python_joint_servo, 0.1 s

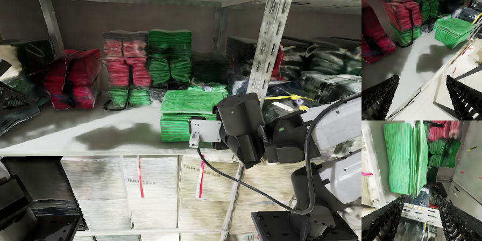R joints 70 54 16 14 61 -70, 222 -139 160, 97 11 -20, 19 5 98, 65. L joints 52 88 68 -75 61 95, 267 411 199, 65 -58 -49, -66 -75 0, 93. Camera -233 -12 413, 87 -4 -49, -4 -100 2
right.servo_j([1.220, 0.944, 0.282, 0.236, 1.061, -1.213])
right.gripper.move(0.065)
left.servo_j([0.906, 1.527, 1.195, -1.315, 1.061, 1.654])
left.gripper.move(0.093)

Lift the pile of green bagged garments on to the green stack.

finish()
